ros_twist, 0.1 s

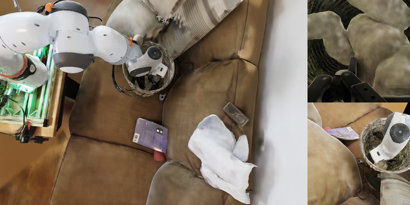R 540 115 192, -12 -7 -99, -45 89 0, 64. Camera 612 -225 1406, -2 15 -99, 100 10 0

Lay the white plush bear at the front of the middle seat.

twist: {linear: {x: 0.007, y: 0.003, z: 0.066}, angular: {x: 0.00, y: 0.00, z: 0.00}}
gripper: {position: 0.024}
